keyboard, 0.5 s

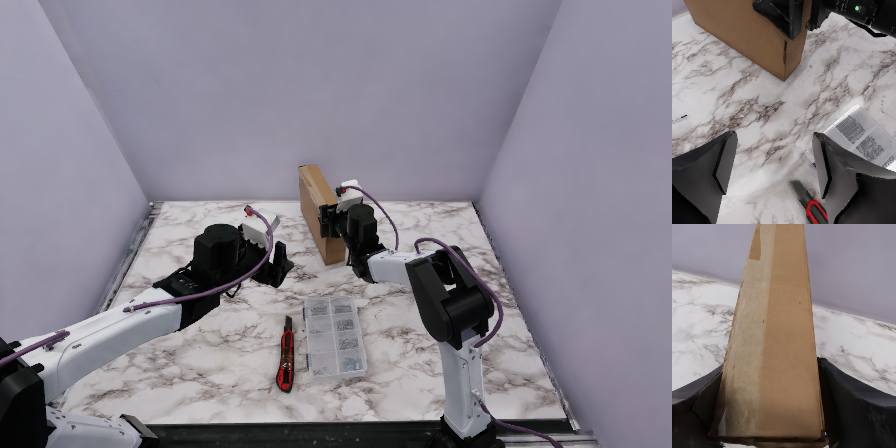R 2 651 675, -38 10 92, 92 2 38, 59. L -122 603 482, 53 34 78, 84 -5 -55, 60. Camera 816, 1 71 70, 100 -2 0

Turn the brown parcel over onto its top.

R> x41 L> d15 f33 s40 k2 q5 j1
